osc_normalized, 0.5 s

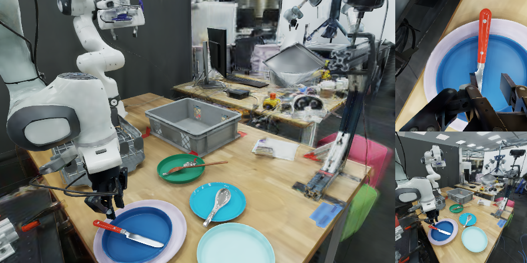R 320 -17 106, 1 0 -100, 78 62 1, 35. Camera 238 -531 540, 50 75 -43, 81 -58 -5

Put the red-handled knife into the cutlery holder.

[-0.043, 0.059, -0.233, 0.000, 0.000, 0.000, 0.19]
